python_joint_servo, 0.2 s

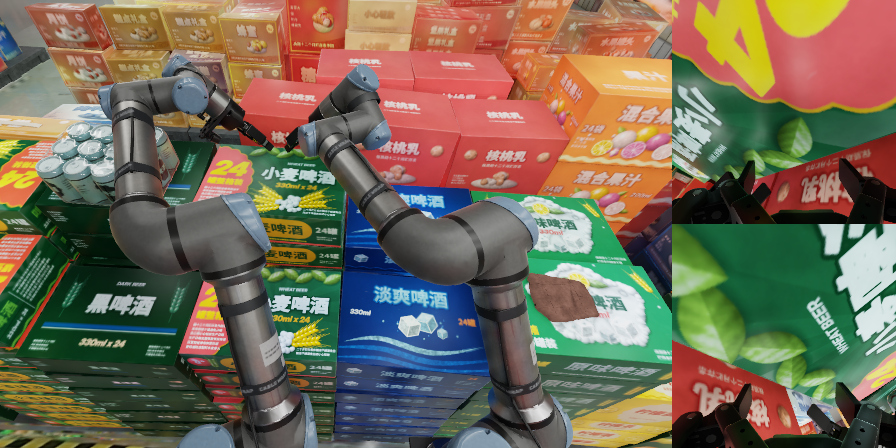R joints -63 -130 -49 -62 117 170, 774 141 1251, 17 60 -78, -73 61 31, 85. L joints -69 -131 -39 -110 52 -105, 784 234 1249, 10 -62 -78, 79 52 -31, 85. Camera -88 29 1857, 67 -1 -74, 1 -100 2
right.servo_j([-1.095, -2.269, -0.860, -1.077, 2.043, 2.967])
right.gripper.move(0.085)
left.servo_j([-1.200, -2.281, -0.679, -1.917, 0.909, -1.830])
left.gripper.move(0.085)

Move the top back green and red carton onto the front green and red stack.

right.servo_j([-1.094, -2.273, -0.870, -1.066, 2.043, 2.967])
right.gripper.move(0.084)
left.servo_j([-1.201, -2.280, -0.690, -1.905, 0.909, -1.831])
